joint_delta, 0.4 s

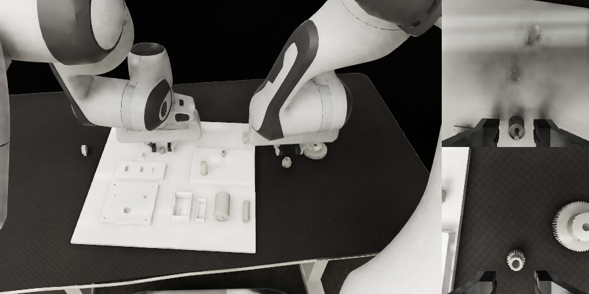R joints 1 25 3 -137 -3 161 51, 491 -208 56, 0 1 -100, 0 -100 -1, 33. L joints -17 37 1 -120 -2 157 31, 550 98 25, 0 0 -100, 0 -100 0, 29. Camera -122 3 726, 69 -5 -73, -7 -100 0

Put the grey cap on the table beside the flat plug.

R500500500501500500500499 L500500500500500500500471
